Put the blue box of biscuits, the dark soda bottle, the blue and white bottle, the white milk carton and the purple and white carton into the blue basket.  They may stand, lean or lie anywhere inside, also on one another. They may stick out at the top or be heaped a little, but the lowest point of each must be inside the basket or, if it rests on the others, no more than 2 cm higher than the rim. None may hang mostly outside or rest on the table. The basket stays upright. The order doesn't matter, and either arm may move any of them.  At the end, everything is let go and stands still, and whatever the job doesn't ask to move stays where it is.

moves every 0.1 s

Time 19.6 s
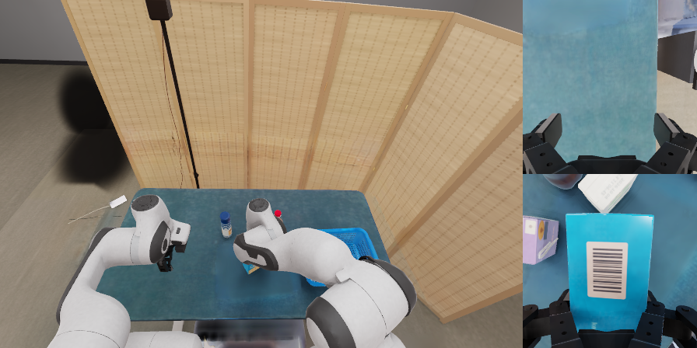C546 R504748372501600501554500416051e551624282 L426718347500600500497500400085e434636229

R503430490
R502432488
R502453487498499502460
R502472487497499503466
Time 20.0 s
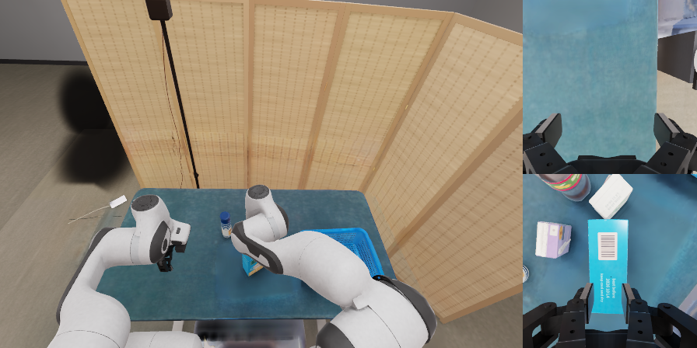C546 R504731372502600503554501416028e554623272 L426718347500600500497500400085e434636229

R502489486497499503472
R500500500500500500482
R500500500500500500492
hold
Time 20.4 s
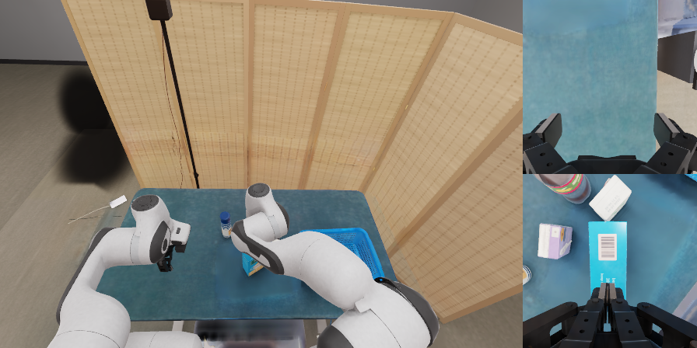C546 R504729373502600503553501415001e554623271 L426718347500600500497500400085e434636229

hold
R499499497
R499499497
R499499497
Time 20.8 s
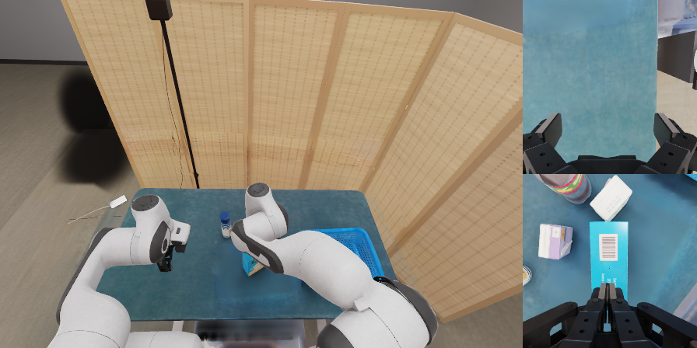C546 R504729373503600503553501415001e554623272 L426718347500600500497500400085e434636229

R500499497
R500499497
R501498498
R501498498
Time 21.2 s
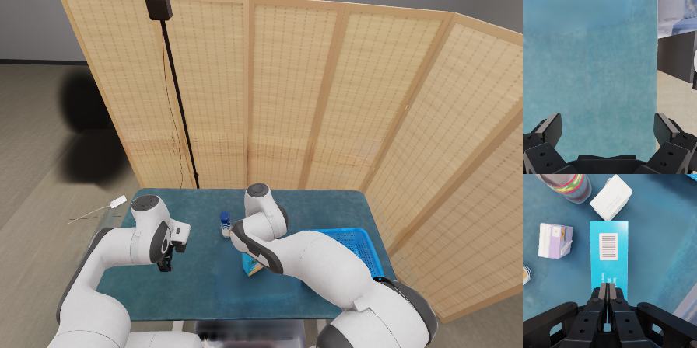C546 R504729373503600503553501415001e554623272 L426718347500600500497500400085e434636229

R501513498499499501540
R501527498499499502540
R501537499498498502540
R501534499498498502540
